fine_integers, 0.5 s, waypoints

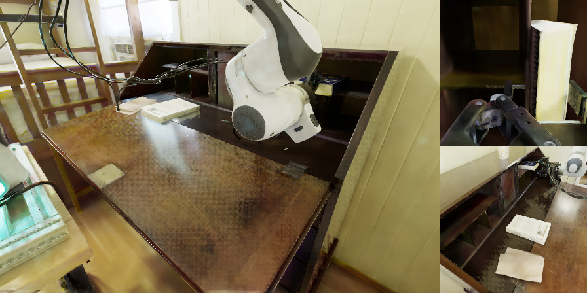R 710 -454 133, 100 2 -2, 2 -1 100, 59. Camera 67 -669 284, 65 60 -47, 68 -73 0
70999,-45413,13317,12245,12294,12194,5891

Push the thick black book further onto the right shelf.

66691,-44900,14270,12004,12279,12291,1835
